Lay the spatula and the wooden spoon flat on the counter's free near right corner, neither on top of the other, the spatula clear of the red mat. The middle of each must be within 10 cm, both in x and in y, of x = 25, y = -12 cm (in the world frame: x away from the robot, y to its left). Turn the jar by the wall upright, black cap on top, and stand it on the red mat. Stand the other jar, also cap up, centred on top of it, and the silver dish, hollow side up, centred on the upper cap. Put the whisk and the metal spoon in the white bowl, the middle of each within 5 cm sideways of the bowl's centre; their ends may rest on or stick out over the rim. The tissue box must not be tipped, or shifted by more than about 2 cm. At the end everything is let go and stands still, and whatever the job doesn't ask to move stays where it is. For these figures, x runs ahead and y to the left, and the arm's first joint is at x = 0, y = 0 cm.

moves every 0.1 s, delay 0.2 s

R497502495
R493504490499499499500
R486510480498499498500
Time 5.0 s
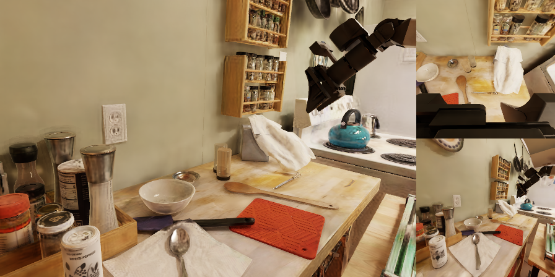C513 R577518433447566553570498571074

R480516472498498497500
R478521467497498495492
R480526467497500494492
R483530470497501492500
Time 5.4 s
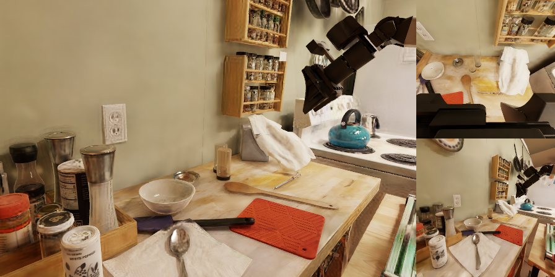C513 R571518427444566551566498575071

R483534471497502491500
R482536471498502490495
R481539471498502489500
R481539471499503489500
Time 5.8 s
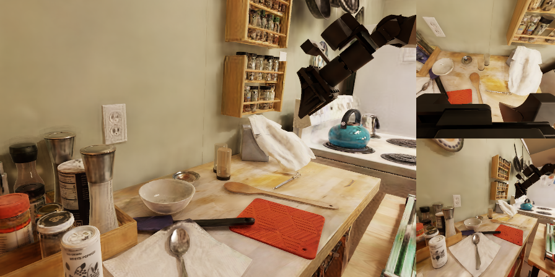C513 R565519417443566548563497578067

R481538472500503489500
R481536472501503490500
R481533471503503491494
R480530471504503492494
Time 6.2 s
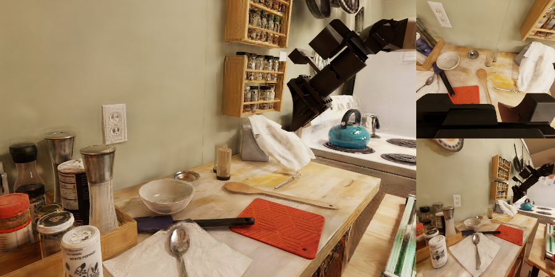C513 R557526405446570546560494580061

R479527472505503494500
R477524472506504496500
R476522473507505497495
R475520472507504498495
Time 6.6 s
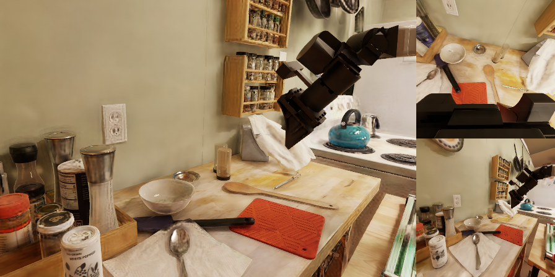C513 R549535393450572548557486581055

R475521472507504499495
R476522472508505500500
R476522472508505500500
R475522471509505501500
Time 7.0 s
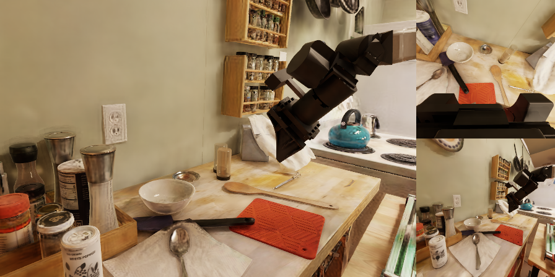C513 R541540382451570552557481580047

R475522471509505502500
R477523472509505503500
R478524472509505504493
R478524472509505505493
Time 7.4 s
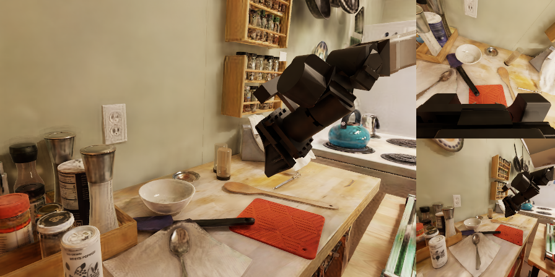C513 R532544371449564557559477578045

R477523472509505506500
R476523471509505507500
R475523470508505508495
R476524470508505509495
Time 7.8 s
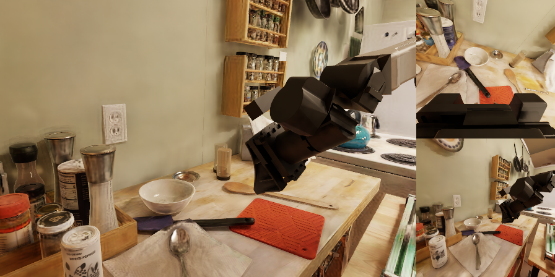C513 R524549361447557563562475575039

R477525471508505510500
R478526471508505511500
R478526471507505511500
R477526470506505513493
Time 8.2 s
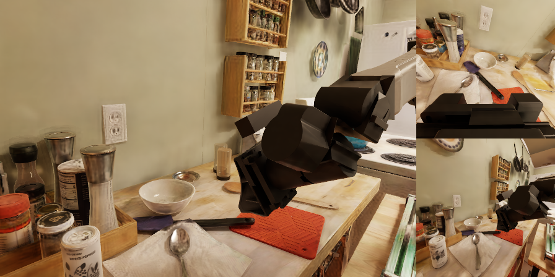C513 R515553350443547567566478572033

R479525471506505513493
R482524475506505512500
R488522483505504509500
R492521488505503507500
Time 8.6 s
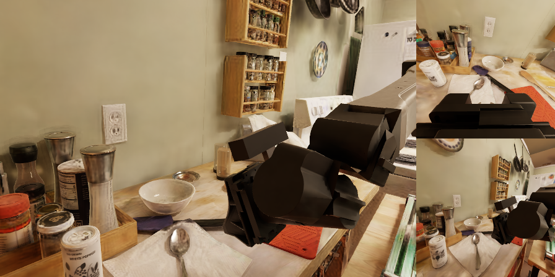C513 R506558340439536570571487569025

R495520492505503505500
R493520490504503506500
R493521489503502505500
R496522490503502503500
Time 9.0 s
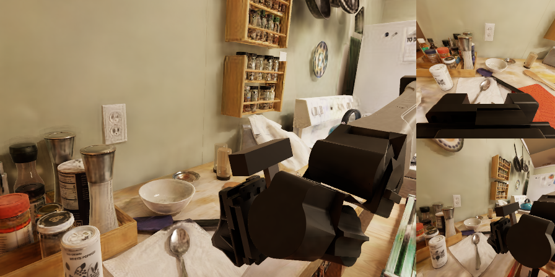C513 R502559335437528573574493567027

R498522492503501502500
R498522493503501502500
R500523494504501500500
R499524493504501501500
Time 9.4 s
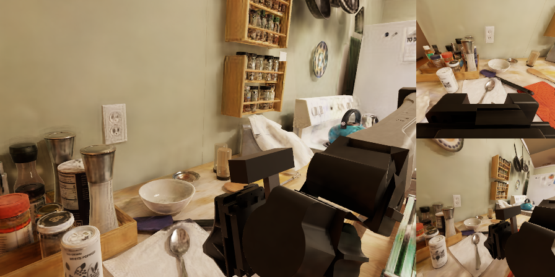C513 R499559332436524573575499566027

R500525494504501499500
R503523497504501498500
R504521499504500497500
R506520502505500495500
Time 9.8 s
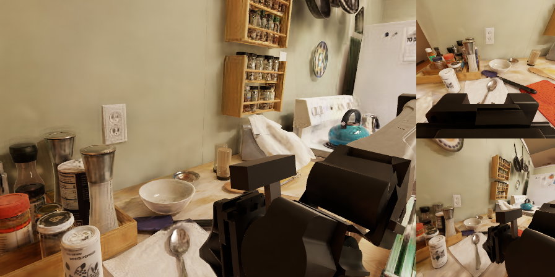C513 R497560330436522574576503565027

R507521502505500495500
R507521502505500495500
R506520502505500495500
R505519501504500495500
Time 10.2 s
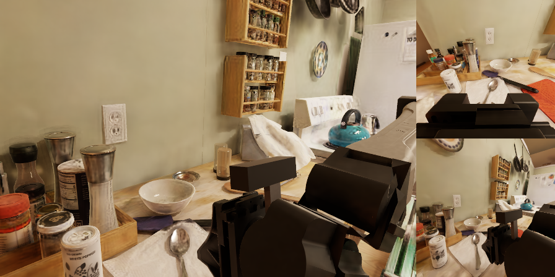C513 R497560330436521574576504565027

R504515501503500496500
R503508502502500497500
R502499501
R500496501
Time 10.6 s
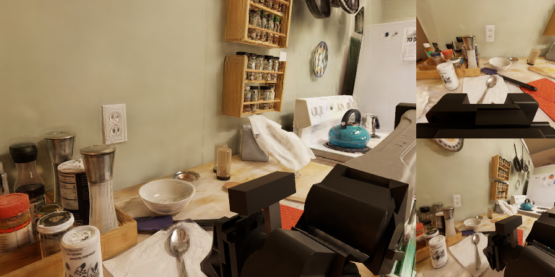C513 R498566330437521574576498565027

R500496501
R500495500
R499495500
R499495500
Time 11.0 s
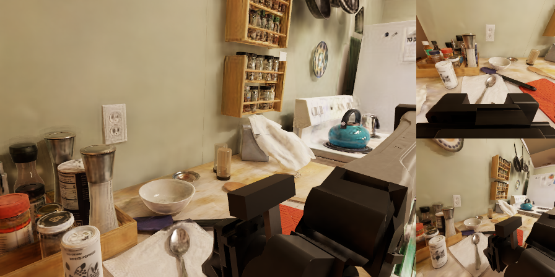C513 R499567330437521575576497565027

R499495500
R499495500
R499495499
R499495500
R495497504
R491498508498500500500
R482501517496500500500
R474503525494500499500
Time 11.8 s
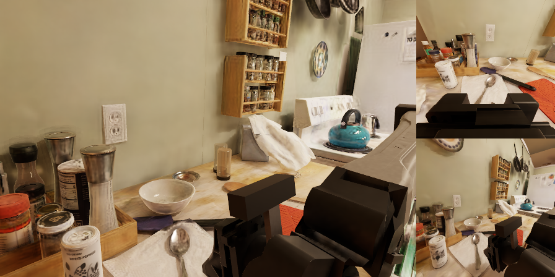C513 R499567330437521575576496565027

R467505533492501498500
R465501532491500499500
R467501524491499499500
R474508511492497500500
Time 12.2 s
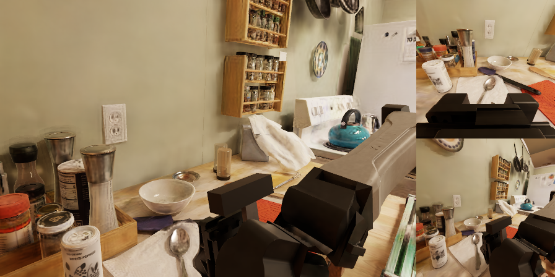C513 R494570338440524576577495563027

R479514503493496500500
R486525500496496498500
R489528499497496497500
R492530499498496497500
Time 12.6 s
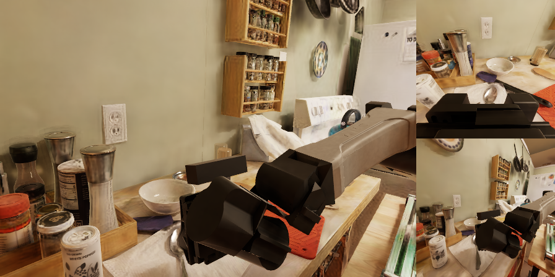C513 R488567345441527576579500562027

R494530500498497497500
R495530502498497497500
R495529502498498497500
R496531503499498497500
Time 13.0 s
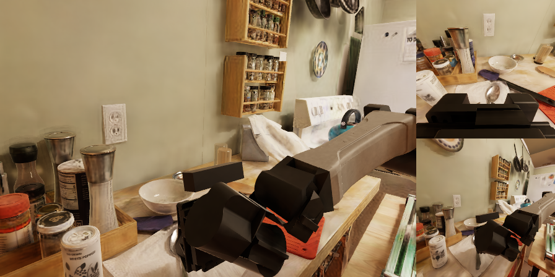C513 R486570344439528574577501563027

R496528503499498497500
R496526504499498497500
R497524504499498497500
R497523504499498497500
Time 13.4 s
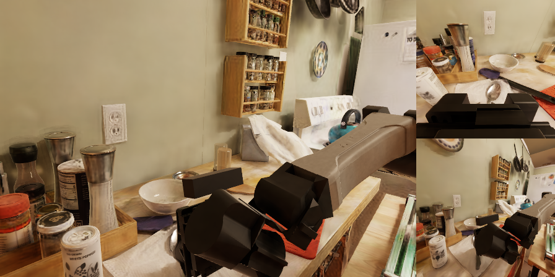C513 R486572344439528574577501564027

R497522504499499497500
R496519503499499497500
R497516503499499497500
R497511501
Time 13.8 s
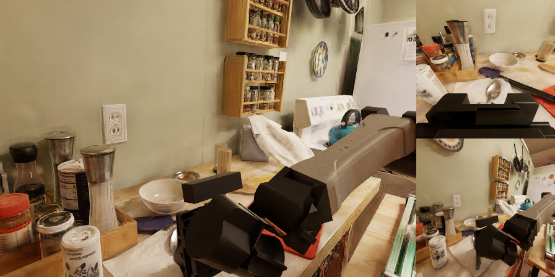C513 R486574344439529574577500564027

R497502499
R498498498
R498498498
R498498498
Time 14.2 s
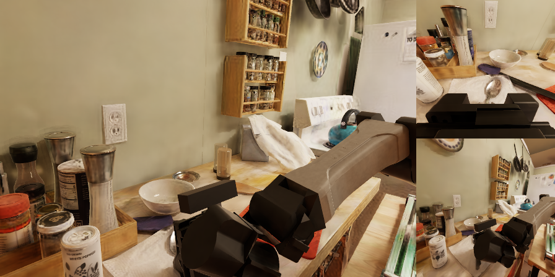C513 R486579346439531573577498564027

R499498498
R500498500
hold
hold
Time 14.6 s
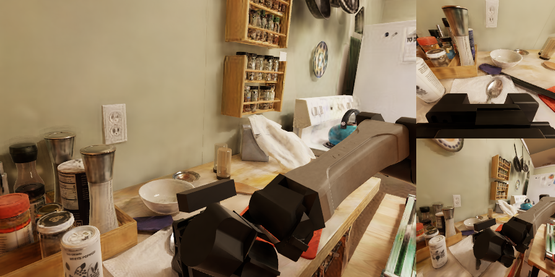C513 R485578345439531573576499565027

R501499500500500501473
R501499500500500501473
R501499500500500500487
R503501501
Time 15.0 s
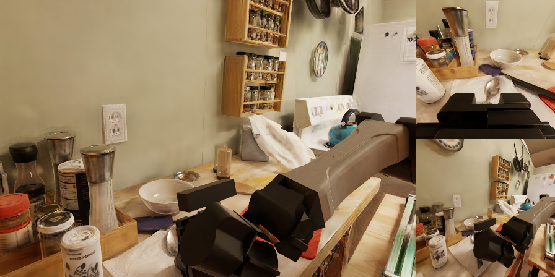C513 R485578345439531573576500565009

R503501501
R503501501
R503500501
R503500501
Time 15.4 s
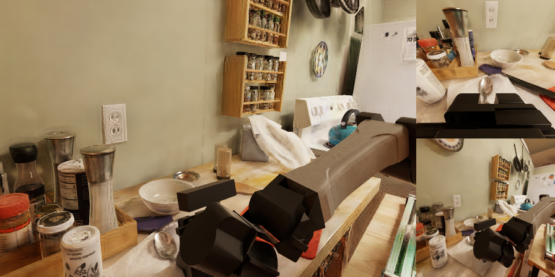C513 R485578345438531573576500565005

R503499501
R502499501
R502499501
R502499501
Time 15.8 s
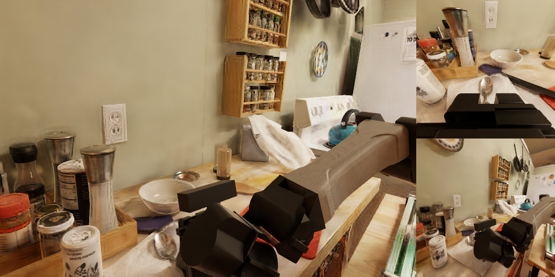C513 R485578345438530573576501565005

R502499501
R502499501
R502499501
R502499501
R502500500
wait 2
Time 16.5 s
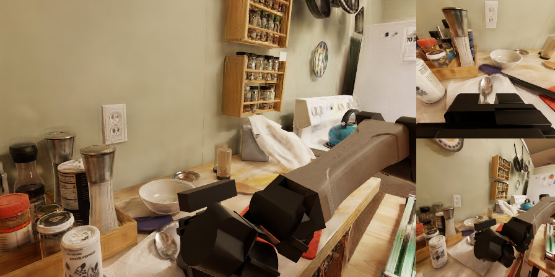C513 R485578345439531573576500565004

hold
hold
hold
R500493499
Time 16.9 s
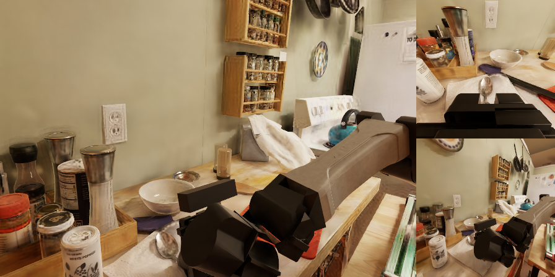C513 R486578345439531573576499565004

R500486499
R501471500
R501456499
R501443505496497501496
R498430511493495502496
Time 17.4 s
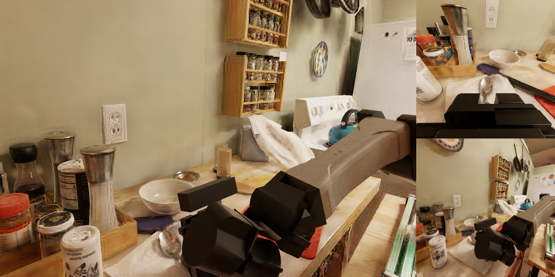C513 R488578346440533573576494565004

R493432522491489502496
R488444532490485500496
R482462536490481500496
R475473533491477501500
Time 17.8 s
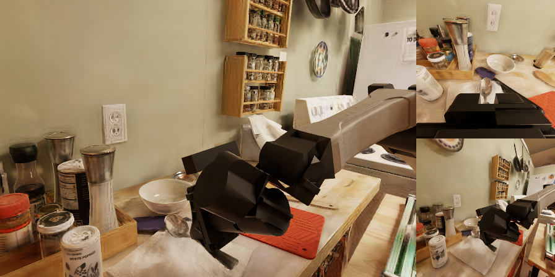C513 R492565350439541568571490570002

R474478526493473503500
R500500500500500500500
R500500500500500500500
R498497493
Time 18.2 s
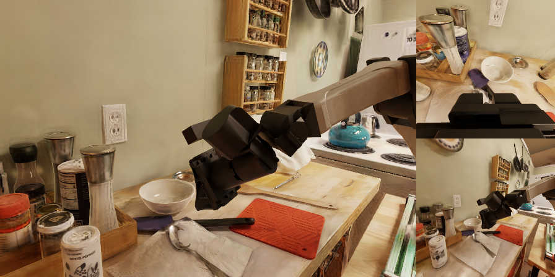C513 R493562366436554554559489580000

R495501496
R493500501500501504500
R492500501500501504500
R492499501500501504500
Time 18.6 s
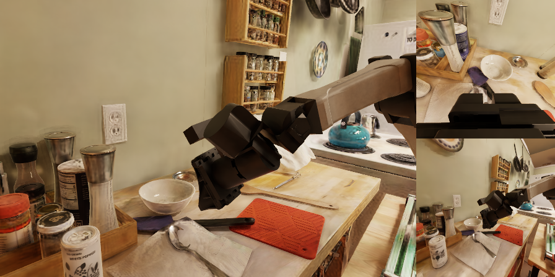C513 R495562364437556554558487580000

R492499501500501504500
R492499501500501504500
R491502496501503507514
R490505492502505509507
R489512483503509513512
R490520475504512516500
R491528466505513518518
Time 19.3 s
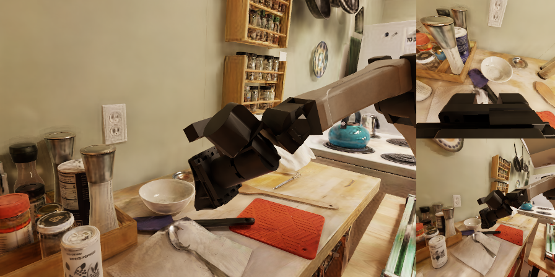C513 R493561364436553556560490579008

R491527466505513518508
R492518477504512516505
R491510489502511515500
R489502495501510515500
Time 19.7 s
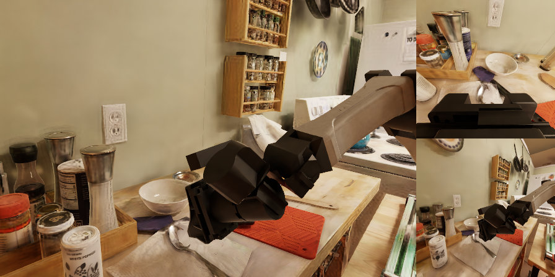C513 R492571354435543563567492574024

R487498497500508514500
R488499495500506512500
R491502496500504509500
R492503497500503507500
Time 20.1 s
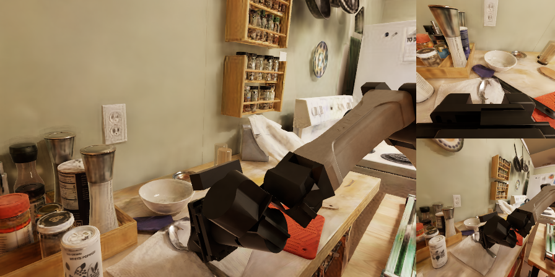C513 R491575353437536569572495569022

R493504496500503507500
R494507497500502506500
R495510497500502505500
R497510497500502504500
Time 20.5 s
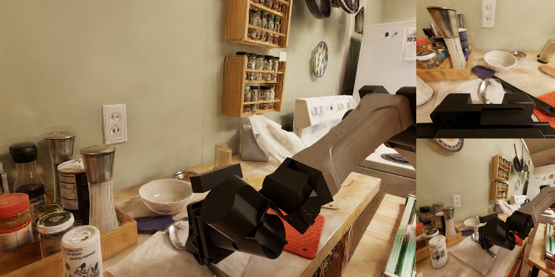C513 R490576353437534570574498568022

R498509498501502503500
R499508498
R499507498
R500507498
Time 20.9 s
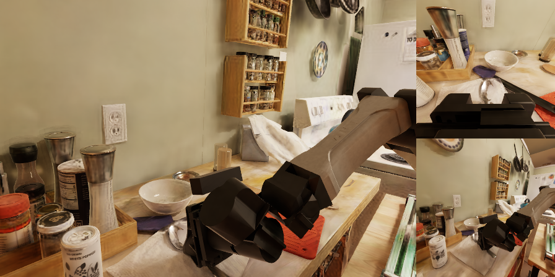C513 R489577353436534569574500568022

R500507498
R500506498
R500503497
R500500497
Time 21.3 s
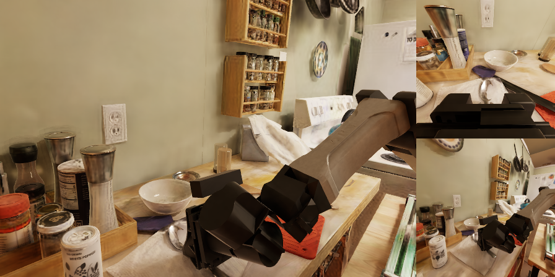C513 R489578353437532571575500567022

R500500497
R500501497
hold
hold
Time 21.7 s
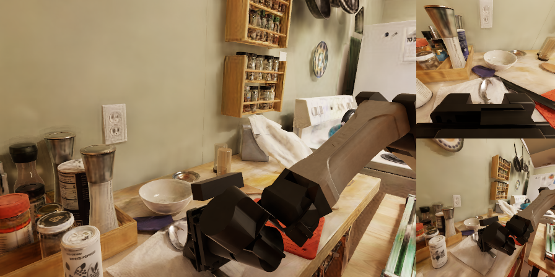C513 R489579353437531571575500566022

hold
hold
R499500500499500499478
R500500500499500499478
R499501499499499499491
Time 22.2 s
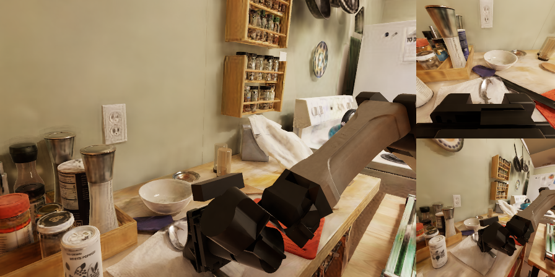C513 R489579353437531571575501566015

R500500500500499499495
R500500500500499499495
R500500500500499499495
hold
